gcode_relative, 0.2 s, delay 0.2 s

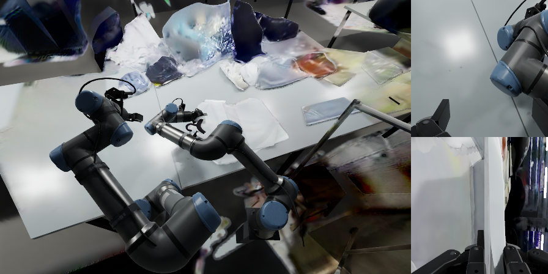R 672 18 136, 33 -90 -27, 7 -26 96, 14. L 371 365 431, 49 -1 -87, 1 -100 1, 88. Camera -178 -5 1087, 57 1 -82, 2 -100 -1

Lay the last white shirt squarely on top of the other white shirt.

T1 G91 G1 X-1.7 Y6.6 Z-16.5 A0.0 B0.0 C0.0 S0.0
